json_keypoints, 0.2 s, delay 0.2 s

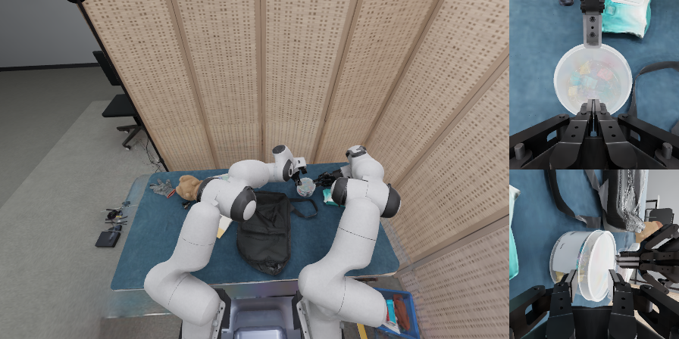R 620 -343 77, -4 88 -47, -2 47 88, 36. L 613 -237 90, 3 -43 -90, -100 -5 -1, 2. Camera -114 -11 1091, 64 3 -77, 1 -100 -3
{"right": {"points": [624.2, -448.9, 133.4, 620.3, -356.0, 52.5, 619.0, -329.8, 102.3]}, "left": {"points": [610.0, -185.6, 198.2, 602.6, -238.0, 89.9, 624.1, -236.9, 90.0]}}

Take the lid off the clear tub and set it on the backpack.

{"right": {"points": [623.7, -448.6, 141.3, 619.6, -355.5, 60.5, 618.3, -329.4, 110.4]}, "left": {"points": [606.4, -186.9, 182.5, 599.0, -238.5, 73.9, 620.0, -237.4, 74.0]}}
